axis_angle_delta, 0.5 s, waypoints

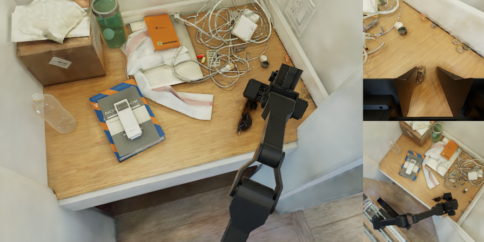R 532 -371 18, 51 -39 -77, -61 -79 0, 41. Camera 148 7 775, 42 -7 -91, -17 -99 0

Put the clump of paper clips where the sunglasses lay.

position: 0.0 0.1 0.2; gripper: 4.8
